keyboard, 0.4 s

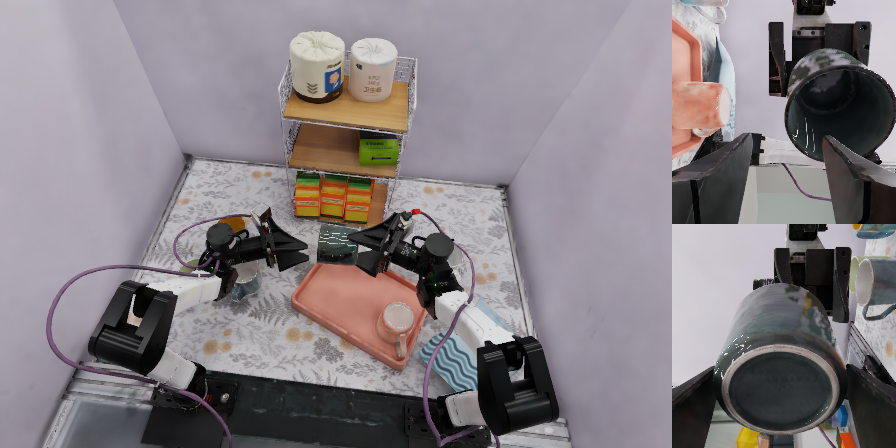R 59 704 420, -88 1 47, 0 100 -1, 86. L -60 748 432, 96 0 28, 0 -100 2, 52. Camera 968, 2 83 56, 100 -3 0

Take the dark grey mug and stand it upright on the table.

R> r1 x18 L> d33 r3 s6
